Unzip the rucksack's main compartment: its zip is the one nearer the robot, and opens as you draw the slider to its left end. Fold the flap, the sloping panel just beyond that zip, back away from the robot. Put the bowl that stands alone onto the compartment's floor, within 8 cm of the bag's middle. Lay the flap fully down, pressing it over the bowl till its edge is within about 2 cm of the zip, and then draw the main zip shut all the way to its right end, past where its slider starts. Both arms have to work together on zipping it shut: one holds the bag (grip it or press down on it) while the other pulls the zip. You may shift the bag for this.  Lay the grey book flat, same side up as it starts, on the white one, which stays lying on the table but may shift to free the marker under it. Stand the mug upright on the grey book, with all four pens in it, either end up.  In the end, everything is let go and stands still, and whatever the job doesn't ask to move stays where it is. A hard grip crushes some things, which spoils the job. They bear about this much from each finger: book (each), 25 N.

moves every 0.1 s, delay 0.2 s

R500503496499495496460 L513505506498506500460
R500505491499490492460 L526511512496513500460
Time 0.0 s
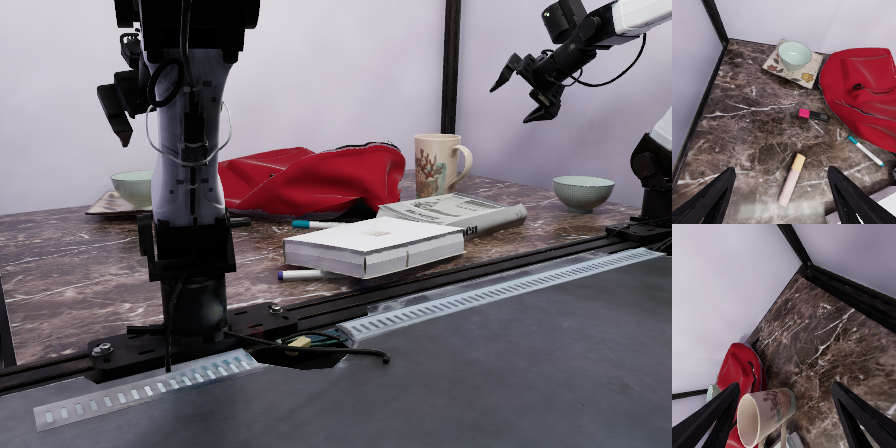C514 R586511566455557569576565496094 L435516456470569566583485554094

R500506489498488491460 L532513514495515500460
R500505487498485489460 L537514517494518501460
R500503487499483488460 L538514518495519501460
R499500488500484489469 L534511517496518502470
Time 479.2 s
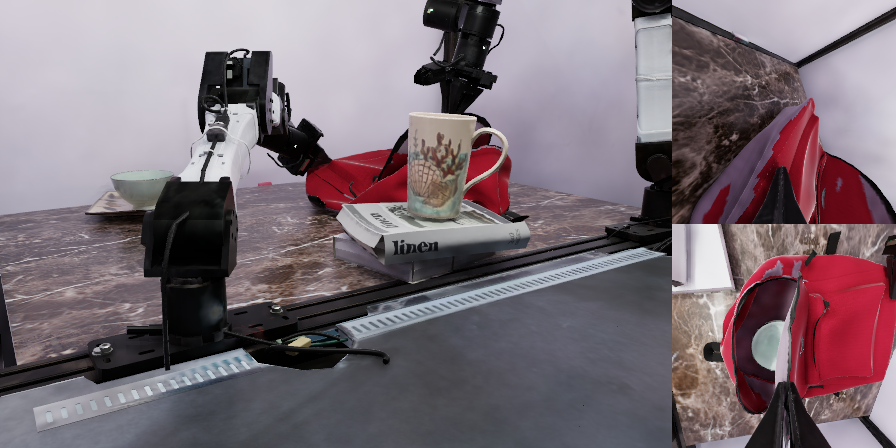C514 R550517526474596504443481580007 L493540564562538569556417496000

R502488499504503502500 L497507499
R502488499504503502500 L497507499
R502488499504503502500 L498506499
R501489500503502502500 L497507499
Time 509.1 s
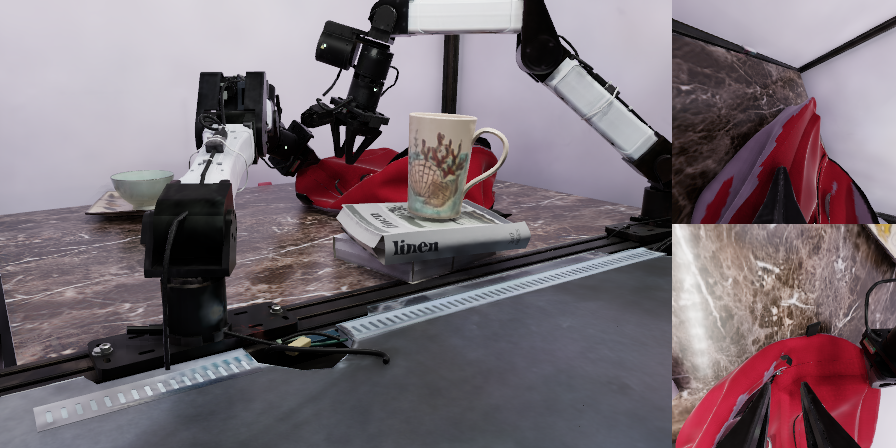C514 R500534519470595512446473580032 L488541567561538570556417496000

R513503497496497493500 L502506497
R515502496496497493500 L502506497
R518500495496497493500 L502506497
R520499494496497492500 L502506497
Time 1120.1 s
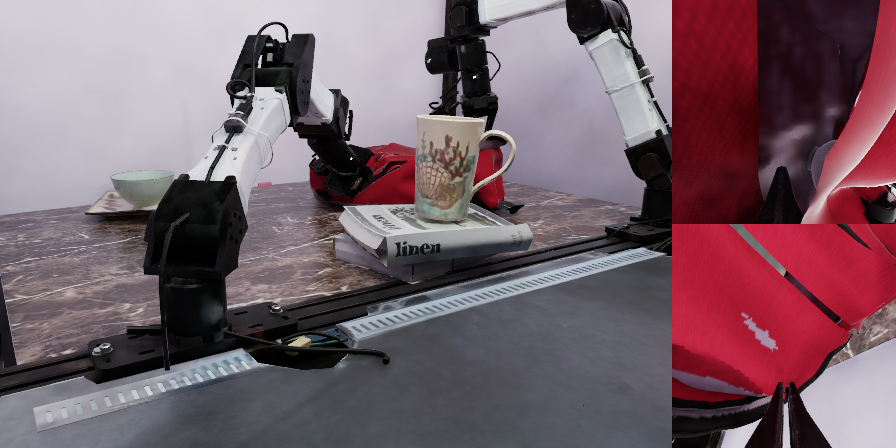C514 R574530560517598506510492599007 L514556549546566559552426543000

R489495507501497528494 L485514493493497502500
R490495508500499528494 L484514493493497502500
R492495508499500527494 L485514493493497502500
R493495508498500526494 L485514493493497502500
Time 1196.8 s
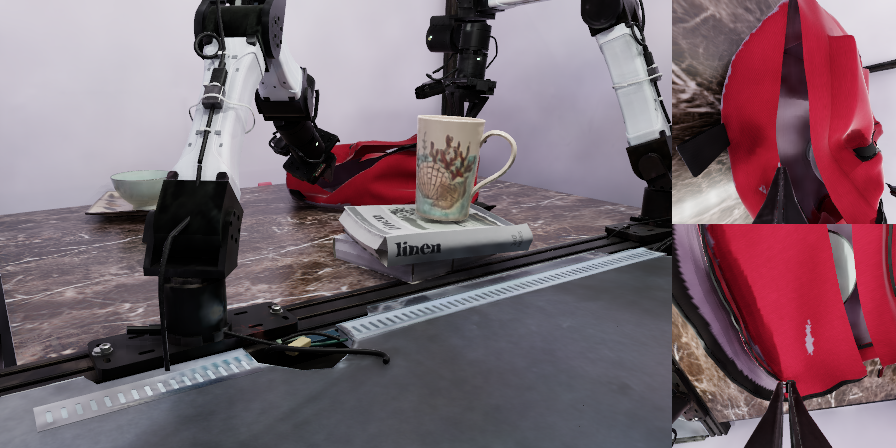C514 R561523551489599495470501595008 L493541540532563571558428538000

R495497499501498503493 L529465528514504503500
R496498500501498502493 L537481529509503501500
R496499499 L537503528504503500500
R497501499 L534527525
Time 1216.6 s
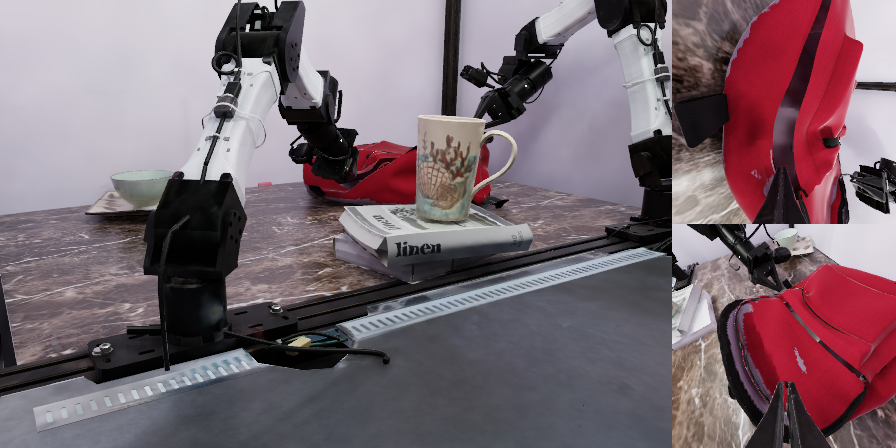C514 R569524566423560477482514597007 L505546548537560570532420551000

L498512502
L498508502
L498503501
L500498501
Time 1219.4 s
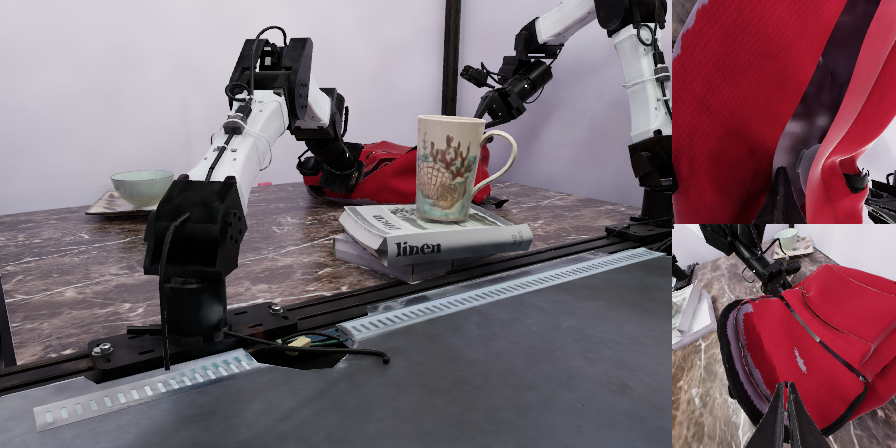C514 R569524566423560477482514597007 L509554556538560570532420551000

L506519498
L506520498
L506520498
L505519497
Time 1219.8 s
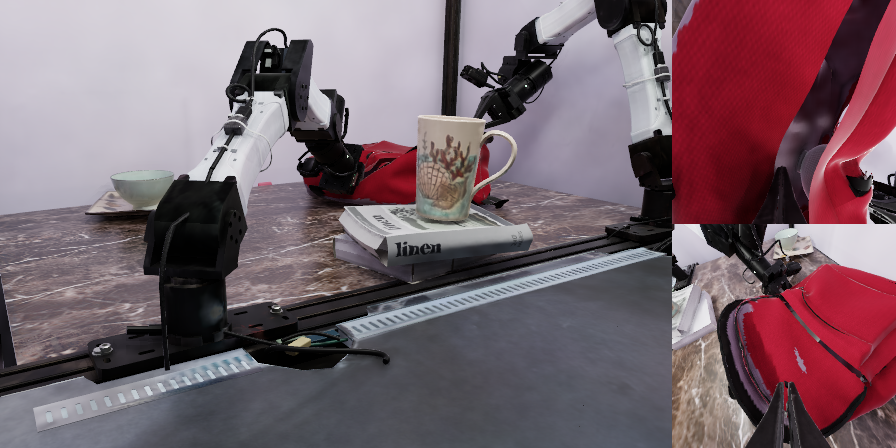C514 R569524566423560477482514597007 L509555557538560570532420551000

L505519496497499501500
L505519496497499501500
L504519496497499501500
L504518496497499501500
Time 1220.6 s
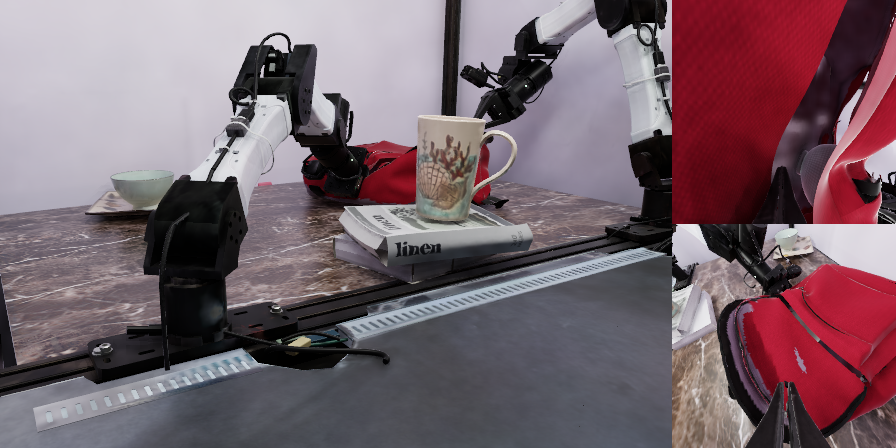C514 R569524566423560477482514597007 L511556557538558572531419550000

L497514495496499501500
L497514495496499501500
L497514495496500501500
L497513495496500501500
L497513495496500501500
L497513495496500501500
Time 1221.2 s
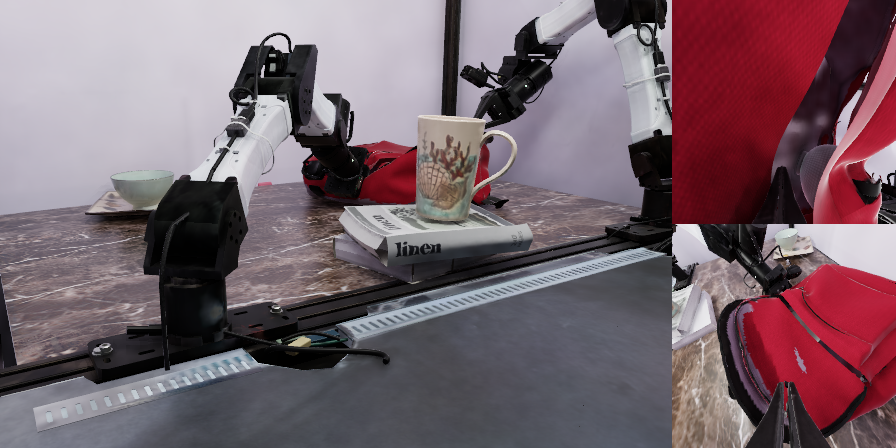C514 R569524566423560477482514597007 L511556557538558572531419550000

L497512495496500501500
L497512495496500501500
L498511495496500501500
L498511495496500501500
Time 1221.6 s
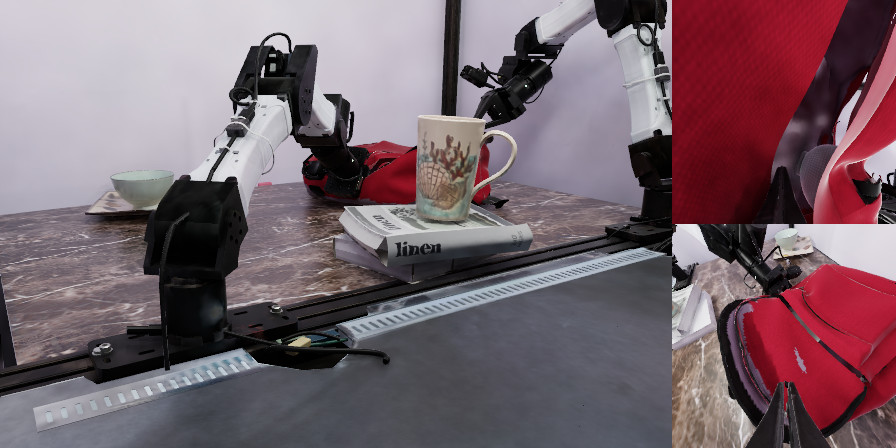C514 R569524566423560477482514597007 L511556557538558572530418549000

L499511495496500501500
L499511495496500501500
L499511495496500501500
L498511495496500501500
L498511495496500501500
L498511495496500501500
L499511495496500501500
R502498501 L499511495496500501500
R505497501 L499511495496500501500
R507495502 L499511495496500501500
R509494502 L499511495496500501500
R511494502 L498511495496500501500
R513493503 L498511495496500501500
R515493505 L498511495496500501500
R516493507 L499511495496500501500
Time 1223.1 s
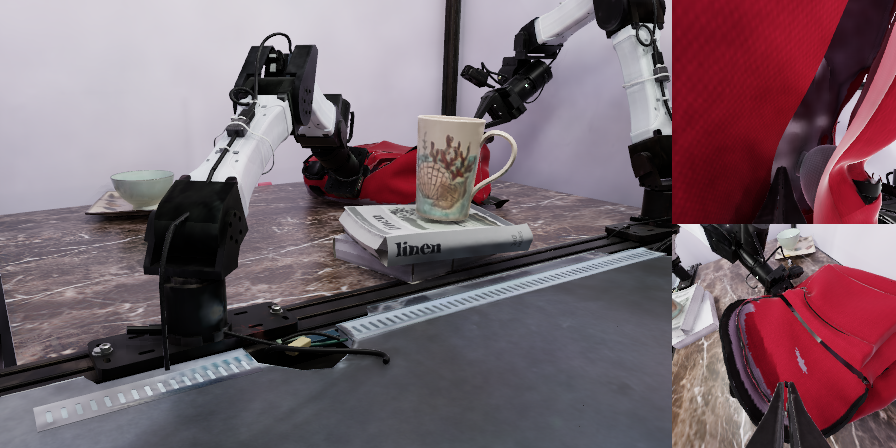C514 R570524565423559475480516597006 L512556557538558572531418549000

R514493508 L498511495496500501500
R512492508503502500495 L497511495496500501500
R510492508503502500495 L495511495496499501500
R509492508504502500495 L495511495496499501500
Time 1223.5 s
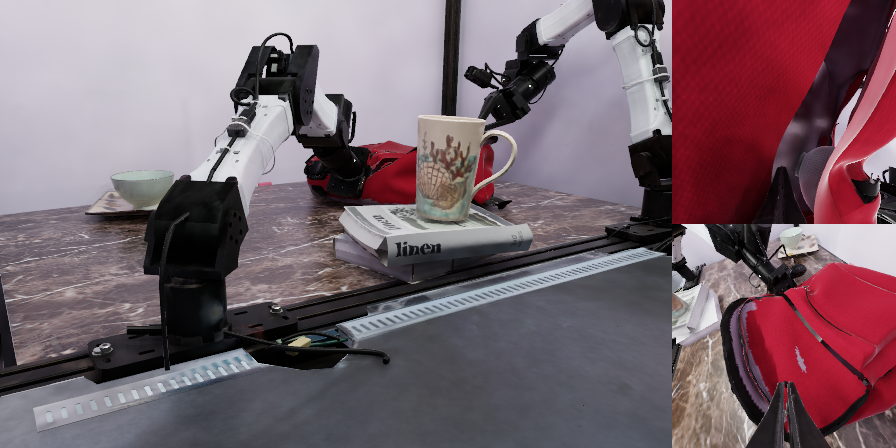C514 R572525565424559473479517596006 L513556557539557572531418549000

R509492508504502500495 L495511495496499501500
R509492508504502500495 L495510496496499501500
R508492508504502500495 L495510496496499502500
R506491508503502501495 L493511495495499502500
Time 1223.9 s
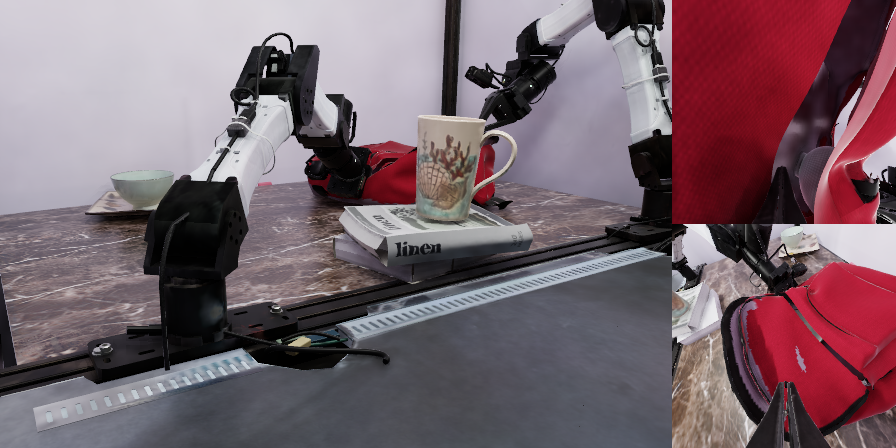C514 R572525565424559473479517596006 L513556557539557572531418548000

R502491507503502502495 L491512496495498502500
R499491505503501503495 L489512496495498502500
R497491504502501504495 L488512497495498502500
R497491504502501504495 L487512497495498502500
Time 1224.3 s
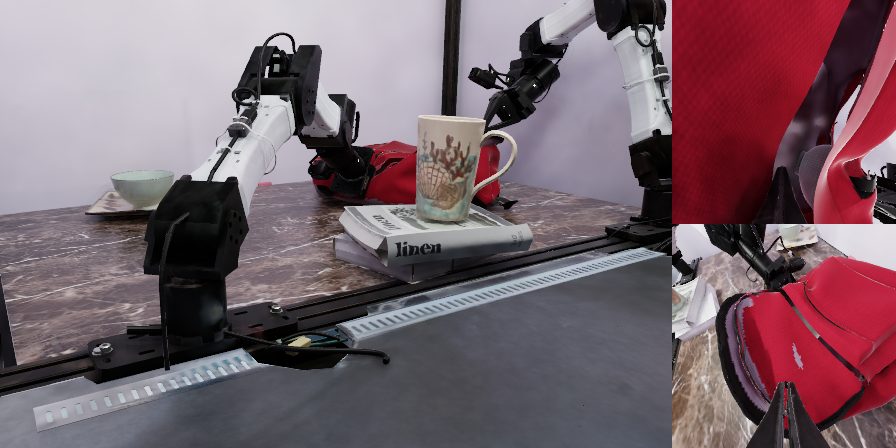C514 R575525566426562474480516597006 L515555557540556572531418547000

R497491504502501504495 L487512497495497502500
R497491503502501503495 L487512497495497502500
R496491503502501503495 L486512497495497502500
R496492503501501503495 L486512497495497502500
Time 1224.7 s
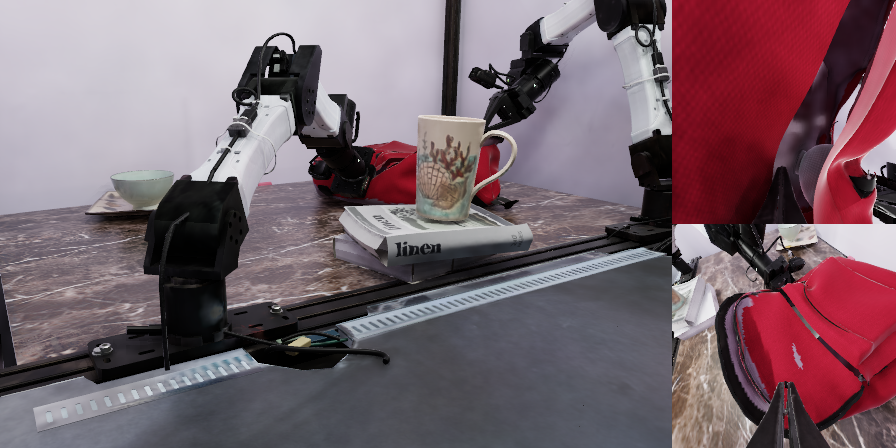C514 R575525566426562475480516597006 L515555557541556572531417547000

R497492502501501503495 L486512497495497502500
R497493502501501503495 L486513497495497502500
R497494501500501503495 L486513497495497503500
R497494501500501503495 L486513497495497503500
R497494501500501503495 L486513497495497502500
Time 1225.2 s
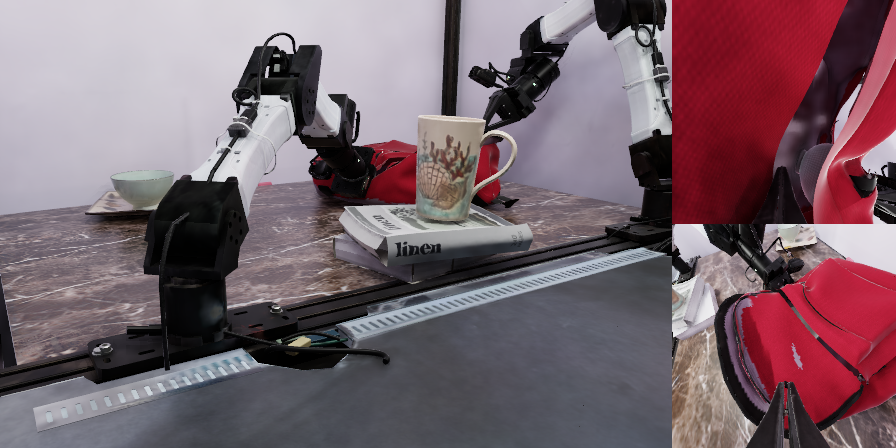C514 R575524567425562475480515597006 L515555557541556572531417547000

R497494501500501503495 L486513497495497502500
R497495501 L486513497495497502500
R497495501 L486513497495497503500
R498495500 L486513497495497503500
R498496500 L486513497495497503500
R498497500 L486513497495497502500
L486513497495497503500
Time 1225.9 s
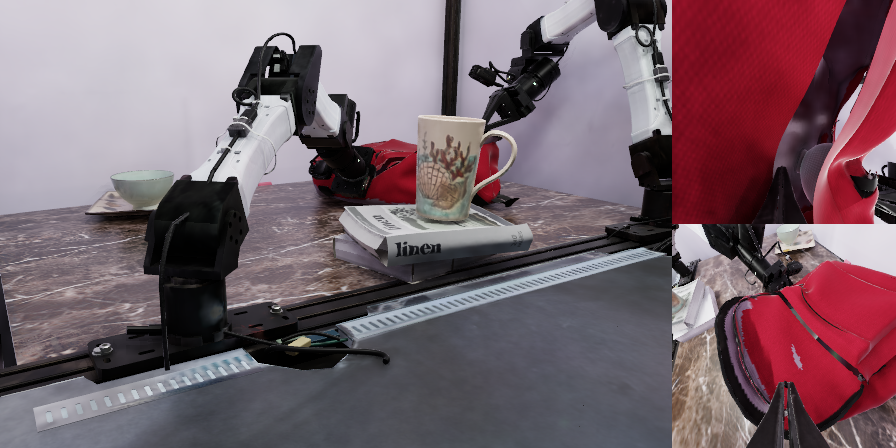C514 R574524567424561476481515597006 L515555557541556572531417547000

L486513497494497503500
L486513496494497503500
R498501499 L486513496495497503500
R497503499 L486513496494497503500
R497504499 L486513496494497503500
R496505498 L486513496494497503500
R497505497500500500519 L486513496494497503500
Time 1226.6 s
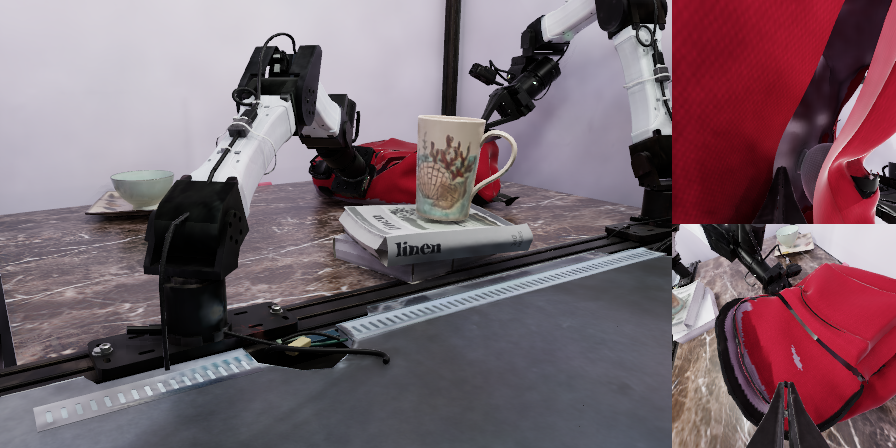C514 R574523567424560476481515597006 L515555557541556572531417547000

R497505497500499500519 L486513496494497503500
R497506496500499499516 L486513496494497503500
R497518492498496495500 L486513497495497502500
R497528492497495492500 L486513497495497502500
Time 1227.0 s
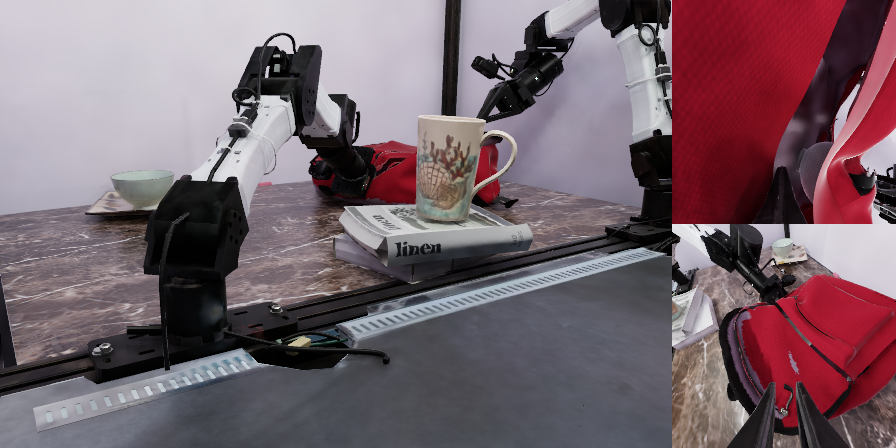C514 R574517569419555481485510598023 L515555557541556572531417547000

R499529493496496492500 L486513497495497502500
R500529493496496492500 L486513497495497502500
R501526493497496492500 L486513496495497502500
R506514496498497493500 L486512497495497502500
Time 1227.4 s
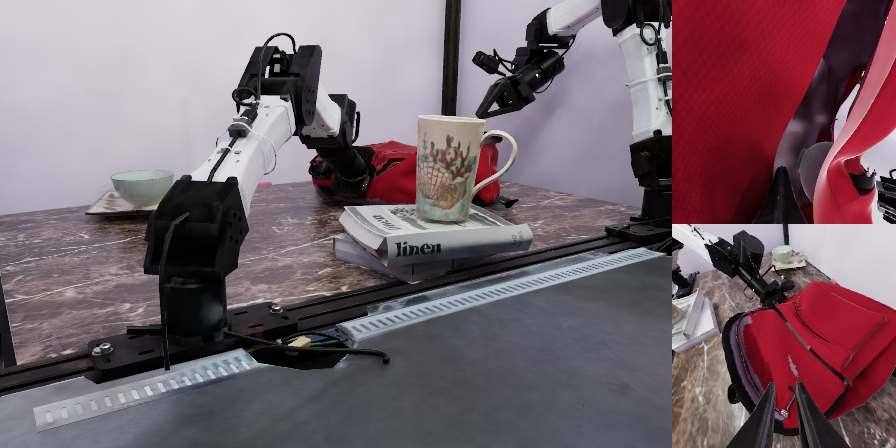C514 R573519568420556479484513598023 L515555557541556572531417547000

R511500500501498496500 L486512497495497502500
R513488502 L486511497495497502500
R515481504 L486513497495497502500
R516477506 L486513497495497502500
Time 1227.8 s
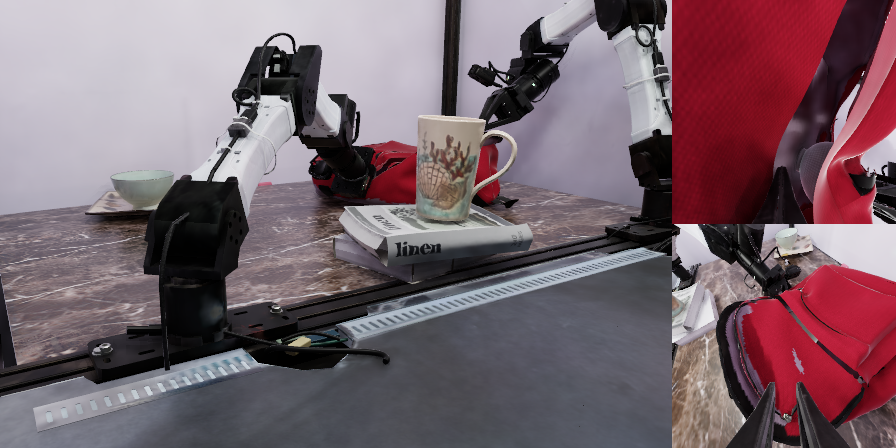C514 R574523567424560476481515597023 L515555557541556572531417547000

R518477506 L486513497495497502500
R515484503 L486513497495497502500
R511489500 L486513497495497502500
R508493499 L486512497495497502500
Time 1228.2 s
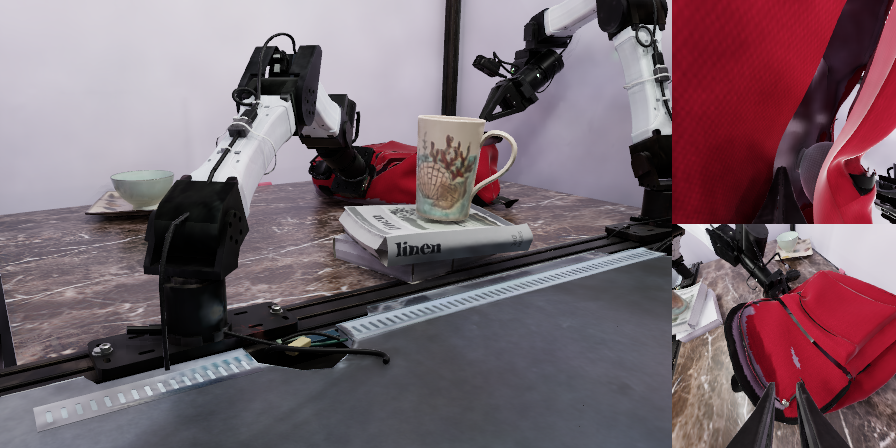C514 R577518569423560477481513597023 L515555557541556572531417547000

R507494500 L486513497495497502500
R506494502 L486513497495497502500
R506494503 L486512497495497502500
R505494503 L486513497495497502500
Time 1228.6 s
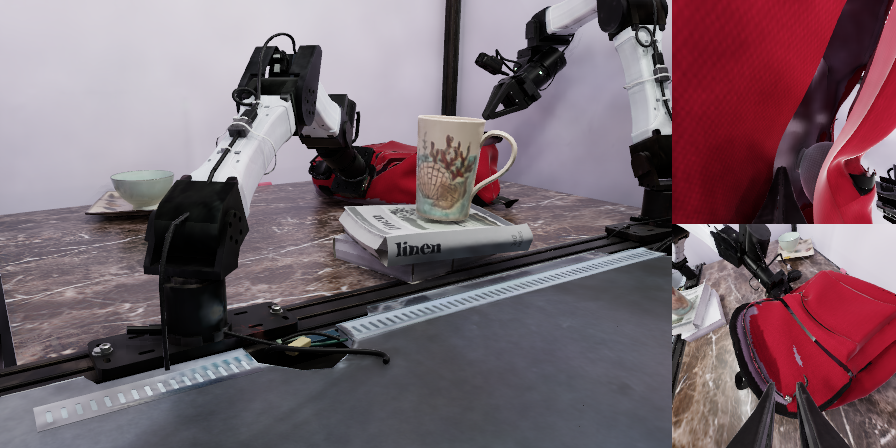C514 R577518568424560476480514597023 L515555557541556572531417547000

R504496502 L486513497495497502500
R502499500 L486513497495497502500
L486513497495497502500
L486512497495497502500
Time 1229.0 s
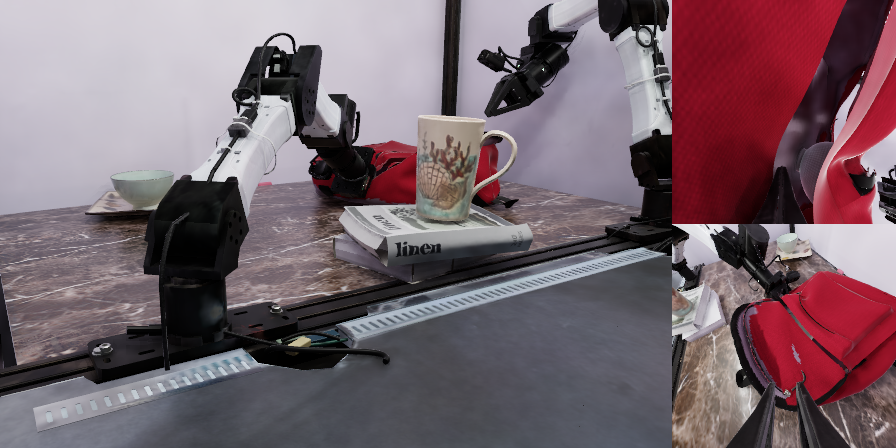C514 R579516569423560477481514597023 L515555557541556572531417547000

L486513497495497502500
L486513497495497502500
R506508508500505493507 L486512497495497502500
R511514515500510486507 L486513497495497502500
R511514516500510486500 L486513497495497502500
R509509513502512483500 L486513497495497502500
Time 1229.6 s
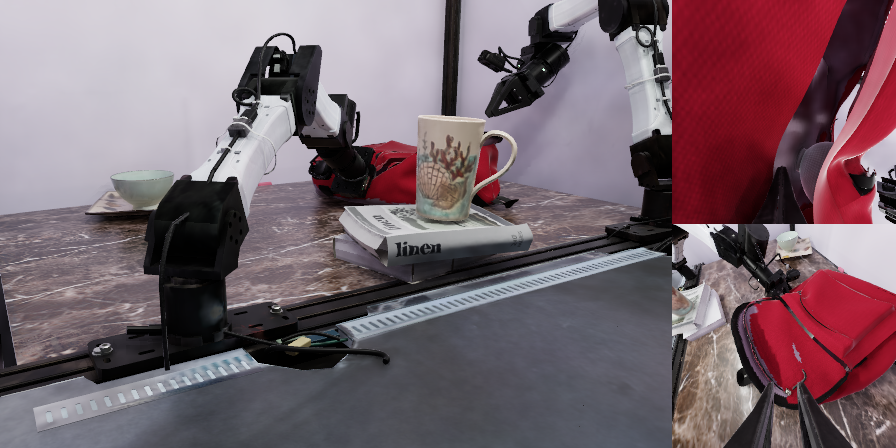C514 R580518570427565478485516598030 L515555557541556572531417547000

R507503508503514480500 L486513497495497502500
R505499505504516476500 L486512497495497502500
R503493501506516474500 L486513497495497502500
R500491498507516474500 L486513497495497502500
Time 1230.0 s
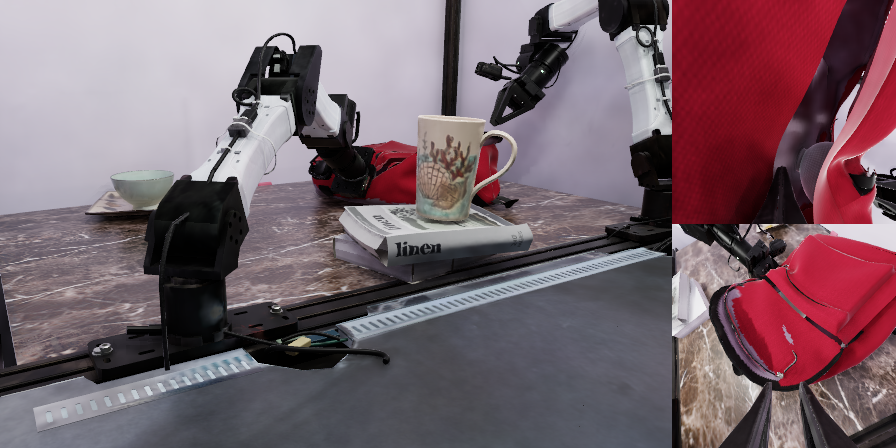C514 R583522572439578485499518598030 L515555557541556572531417547000

R500493499507516473500 L486512497495497502500
R500495501508517473500 L486513497495497502500
R498494501509517472500 L486513497495497502500
R494491501509514475500 L486513497495497502500
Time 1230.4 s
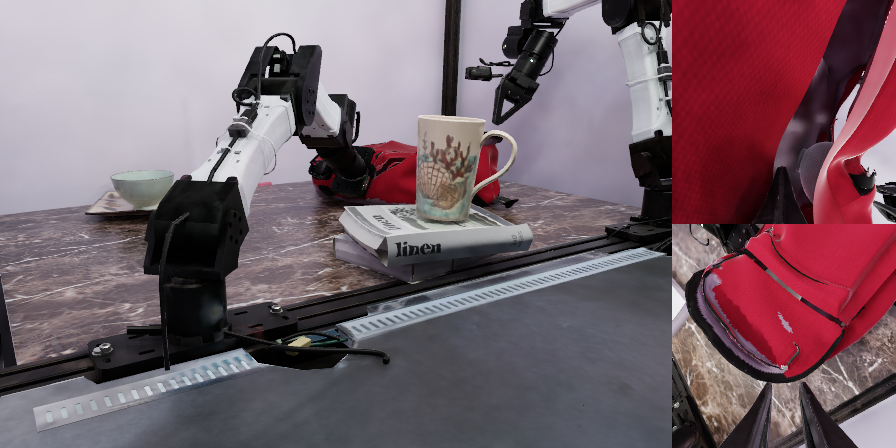C514 R583522569458590491512515598030 L515555557541556572531417547000

R493488501509512479500 L486512497495497502500
R494490501507510483500 L486512497495497502500
R496496500505509486500 L486513497495497502500
R495501500503507489500 L486513497495497502500
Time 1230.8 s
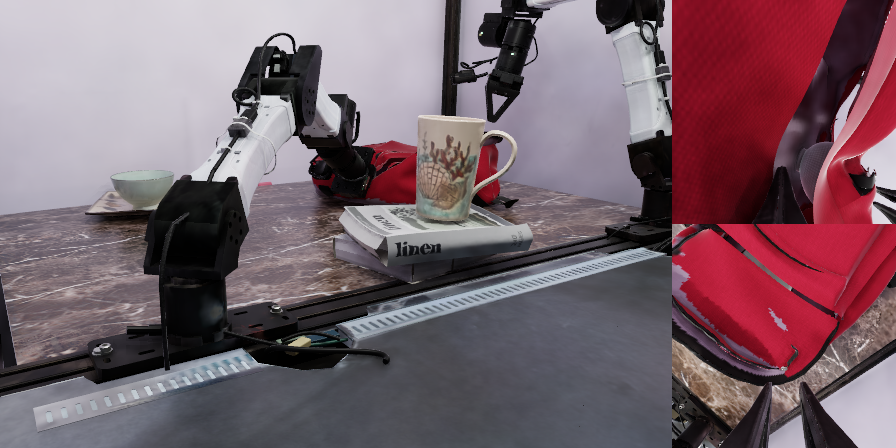C514 R579519569477597501521504598030 L515555557541556572531417547000

R493502500502506491500 L486513497495497502500
R491501501503504493500 L486513496495497502500
R491499502503504494500 L486513497495497502500
R493499501503503496500 L486512497495497502500
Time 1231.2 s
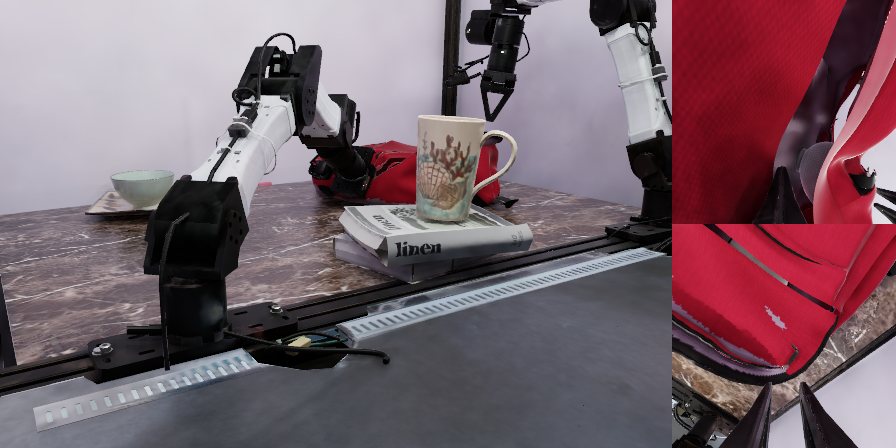C514 R578520569486599502525501597030 L515555557541556572531417547000

R495498501503503498500 L486511497495497502500
R497498501503502499500 L486512497495497502500
R497498501503502499500 L486513497495497502500
R496498501503502499500 L486513497495497502500
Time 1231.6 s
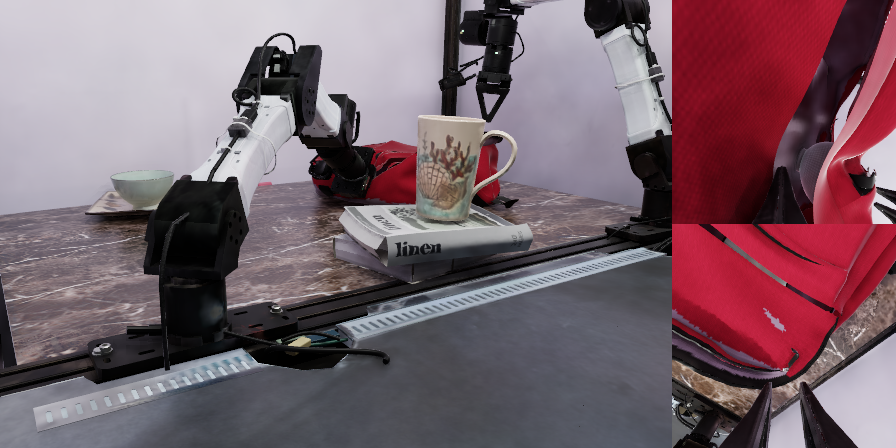C514 R577520569489599503526500596030 L515555557541556572531417547000

R496498501502502500500 L486513496495497502500
R496498500 L486513497495497502500
R497498501 L486512497495497502500
R499498501 L486511497495497502500
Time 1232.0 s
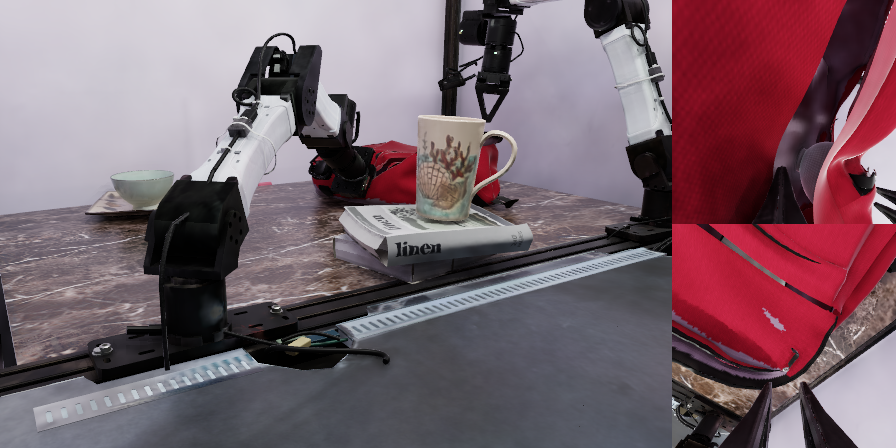C514 R577520568490599504527499596030 L515555557541556572531417547000

R499498501 L486513497495497502500
R499498501 L486513497495497502500
R499498501 L486513497495497502500
R499498501 L486513497495497502500
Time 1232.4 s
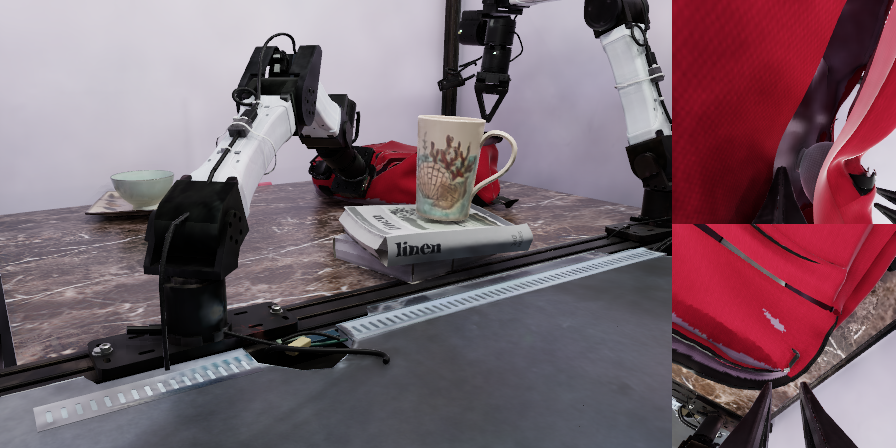C514 R577520568490599504528499596030 L515555557541556572531417547000

R499498501 L486513497495497502500
R499498501 L486513497495497502500
R499498501 L486513497495497502500
R499498501 L486512497495497502500
R499498501 L486513497495497502500
R497504505504498499500 L486513497495497502500
R494510510507497498500 L486513497495497502500
R492515513509496497500 L486513497495497502500
R493520513509495496500 L486513497495497502500
R497517510506496497500 L486513497495497502500
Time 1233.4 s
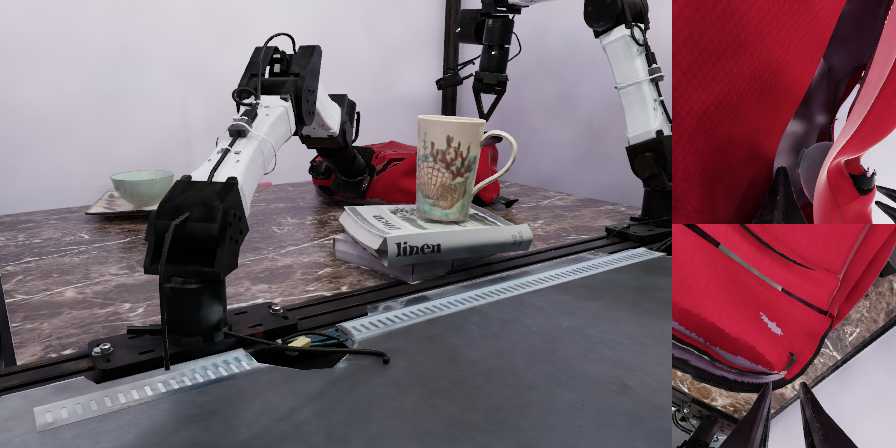C514 R575521570490599509527494596030 L515555557541556572531417547000

R500517508504497498500 L486513497495497502500
R502517506502498498500 L486512497495497502500
R503516503 L486512497495497502500
R503515502 L486512497495497502500
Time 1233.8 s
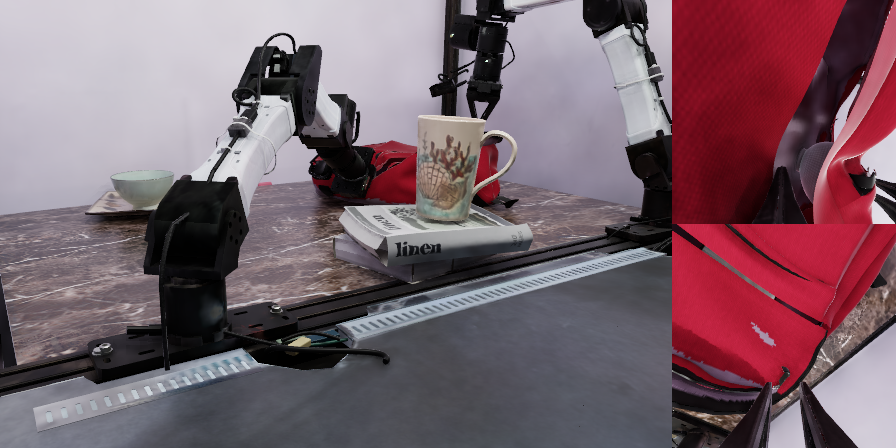C514 R573524572491599513525489596030 L515555557541556572531417547000

R503515501 L486513497495497502500
R503516500 L486512497495497502500
R503517500 L486513497495497502500
R503516500 L486513496495497502500
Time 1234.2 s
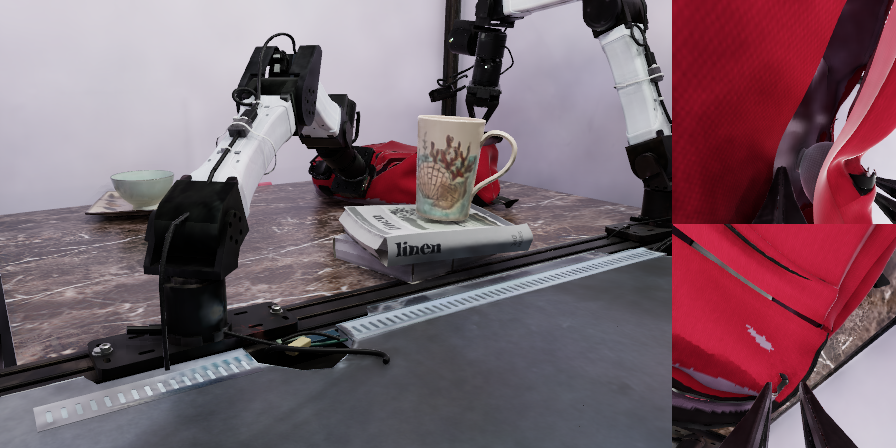C514 R573527573492599513525489596030 L515555557541556572531417547000

R503516500 L486513496495497502500
R503513500 L486512497495497502500
R503510500 L486510498495497502500
R503508500 L486510497495497502500
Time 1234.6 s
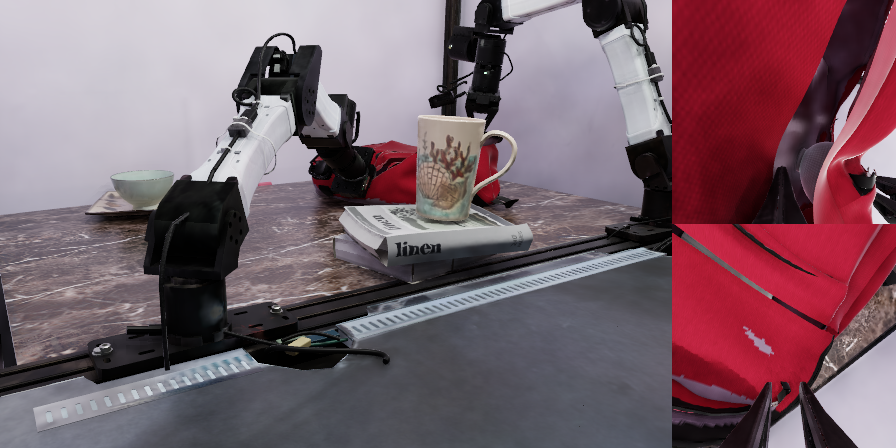C514 R573530573492599513525489596030 L515555557541556572531417547000

R504508499 L486512497495497502500
R504508498 L486513497495497502500
R504508498 L486513497495497502500
R504506498 L486513497495497502500
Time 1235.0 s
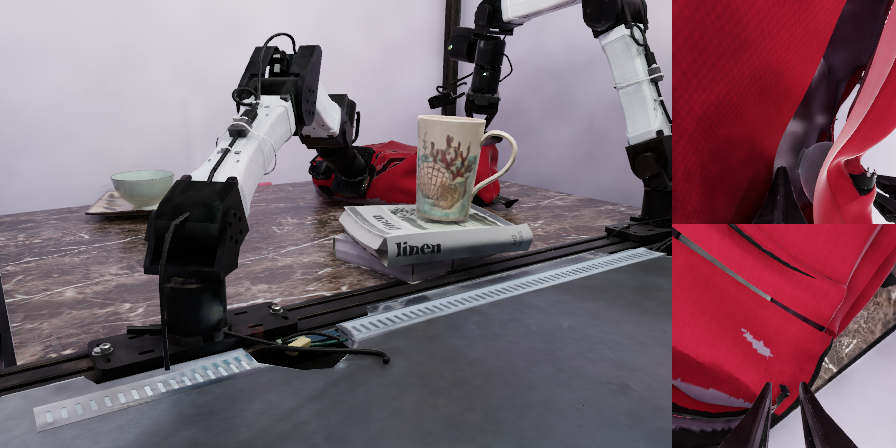C514 R573530573492599514525489596030 L515555557541556572531417547000

R503502500 L486513497495497502500
L486513497495497502500
L486513497495497502500
L486513497495497502500
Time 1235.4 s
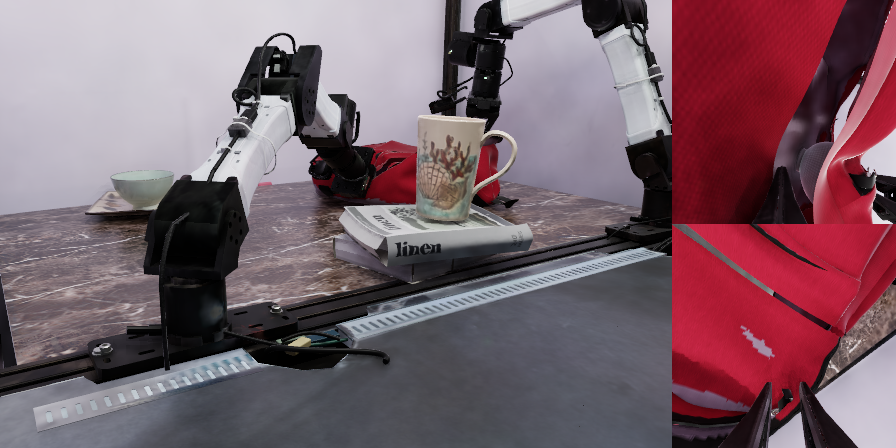C514 R574532573493599513523489597030 L515555557541556572531417547000

L486512497495497502500
L486513497495497502500
L486513497495497502500
L486513497495497502500
R500499499500501501490 L486513497495497502500
R500499498500501501490 L486513497495497502500
R499499498501500501488 L486512497495497502500
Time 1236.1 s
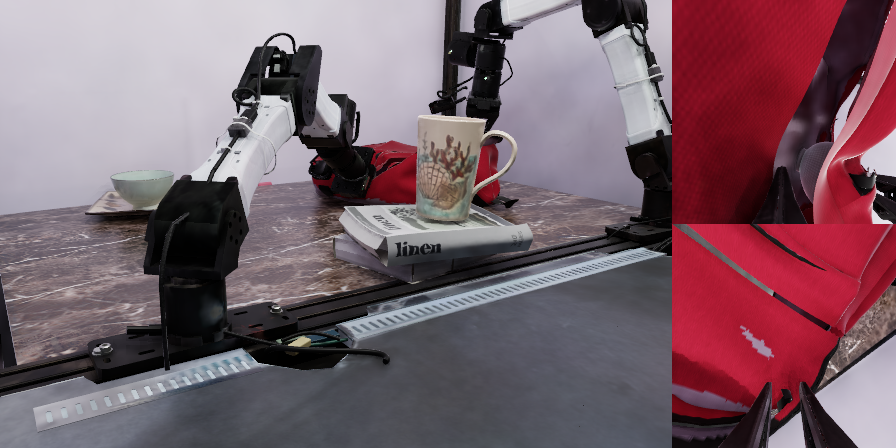C514 R574532573493599513523489597024 L515555557541556572531417547000

R499498499501500501494 L486513497495497502500
R499498499502492500500 L486512497495497502500
R498497499502484498500 L486513497495497502500
R498497498502478497500 L486513497495497502500
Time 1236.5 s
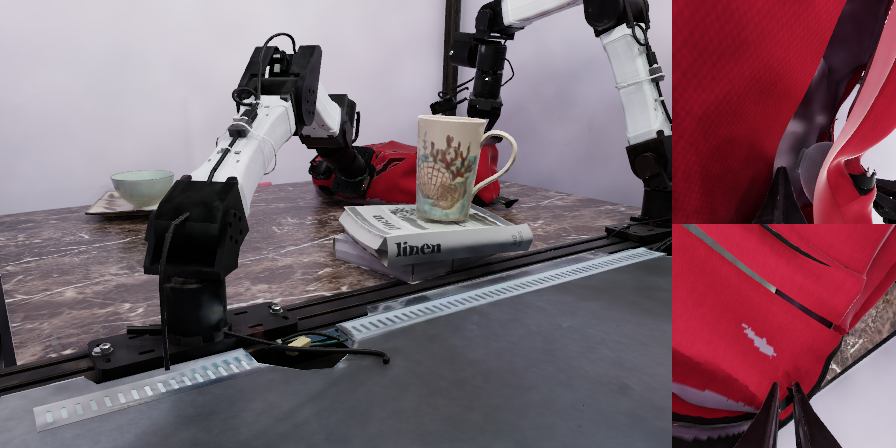C514 R574532572493599513522489597016 L515555557541556572531417547000

R499497498502476497500 L486513497495497502500
R498497497502476497500 L486512497495497502500
R498497496502477497500 L486513497495497502500
R498497495502478497500 L486513497495497502500
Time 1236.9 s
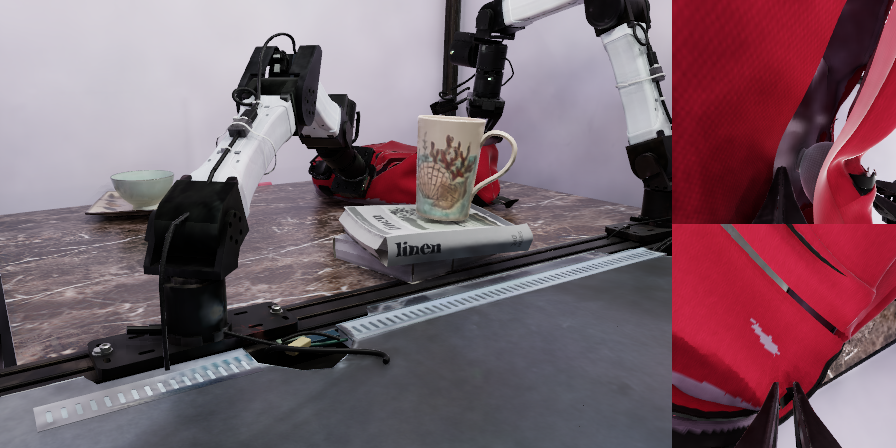C514 R574532572492599513504487599016 L515555557541556572531417547000

R498496495502479497500 L486513497495497502500
R498496495502479497500 L486513497495497502500
R498497495502480497500 L486512497495497502500
R498496496502480497500 L486512497495497502500
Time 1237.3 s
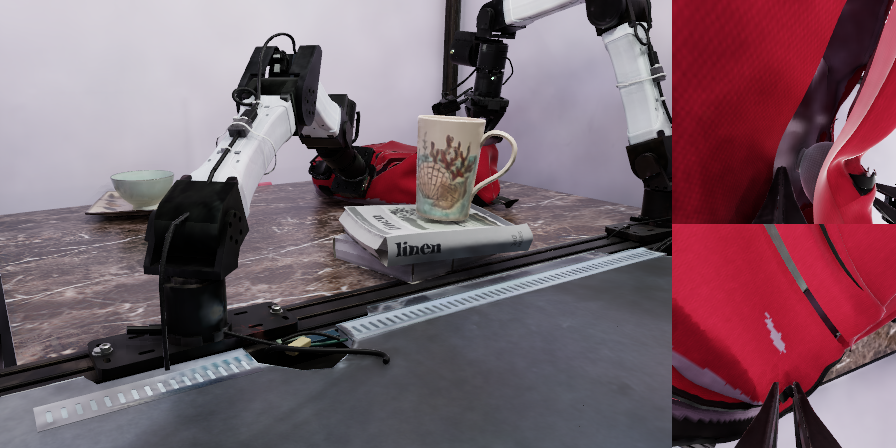C514 R575531571492599513485486598016 L515555557541556572531417547000

R499496496502480497500 L486513497495497502500
R499496497502480497500 L486513497495497502500
R499496497503480497500 L486512497495497502500
R499495497503480498500 L486513497495497502500
